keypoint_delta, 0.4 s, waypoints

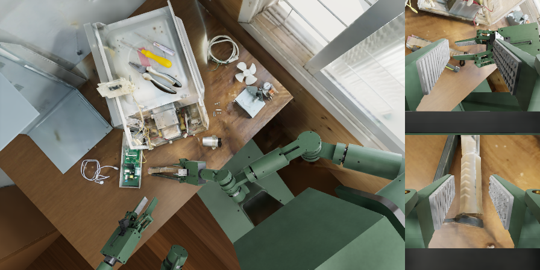R -123 1029 -107, -57 82 -1, -2 0 100, 39. L -200 831 -205, 38 66 65, 82 -56 9, 48. Camera 1083, 0 100 6, 100 0 0

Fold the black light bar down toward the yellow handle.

R506481500500500479499500521 L494484489503498501495503500
